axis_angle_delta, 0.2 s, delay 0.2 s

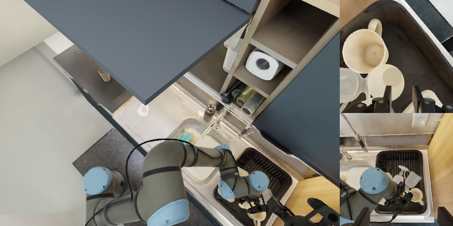R 375 -315 612, 46 2 -89, 0 -100 -1, 88. L 424 -306 165, -11 -24 -96, -79 61 -6, 31. Camera 133 -41 1290, 32 30 -90, 68 -73 0

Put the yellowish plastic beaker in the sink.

left position: -0.3 -0.7 -2.7; rotation: 0.64 -0.12 -0.76 0.6; gripper: 3.1
